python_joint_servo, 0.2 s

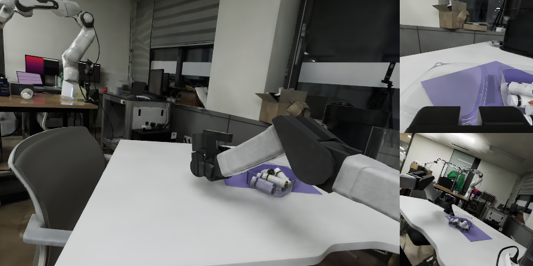R joints 21 173 135 22 70 11, 651 84 24, 65 -76 -9, -75 -65 5, 0. Camera -1 392 294, 94 -28 -20, -26 -96 12
arm.servo_j([0.370, 3.012, 2.362, 0.383, 1.220, 0.199])
arm.gripper.move(0.000)

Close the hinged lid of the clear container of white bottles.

arm.servo_j([0.367, 2.946, 2.343, 0.352, 1.220, 0.195])
